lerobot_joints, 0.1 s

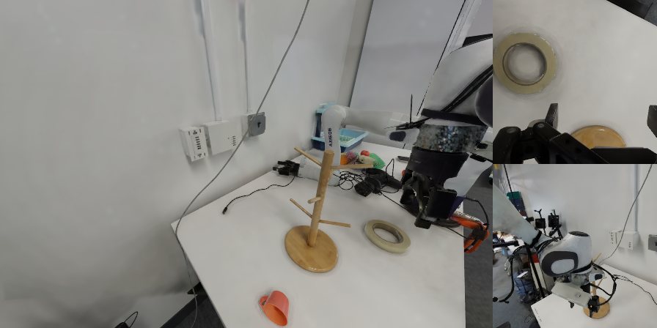R joints -10 11 1 -133 6 139 -37, 492 -69 196, -8 7 -99, -40 91 10, 87. Camera 521 409 499, 70 -55 -45, -64 -77 -5
{"j1.pos": -10.1, "j2.pos": 11.0, "j3.pos": 1.1, "j4.pos": -133.3, "j5.pos": 5.5, "j6.pos": 138.9, "j7.pos": -36.5, "grip.pos": 100}

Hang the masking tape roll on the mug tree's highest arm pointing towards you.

{"j1.pos": -13.7, "j2.pos": 18.8, "j3.pos": -1.3, "j4.pos": -136.4, "j5.pos": 5.3, "j6.pos": 153.1, "j7.pos": -51.0, "grip.pos": 100}
